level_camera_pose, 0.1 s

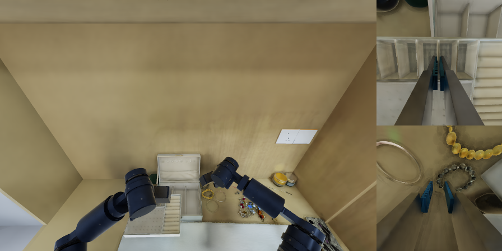R 121 694 488, -18 91 38, -90 -1 -43, 20. L -155 624 323, 0 97 26, 100 0 1, 3. Base. Camera 716, 0 52 85, 100 0 0
R530674372482591538410499457020 L461656331500597526600500501003 B500500500

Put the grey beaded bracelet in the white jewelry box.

R530674372482591538410500457020 L461656331500597526600500501000
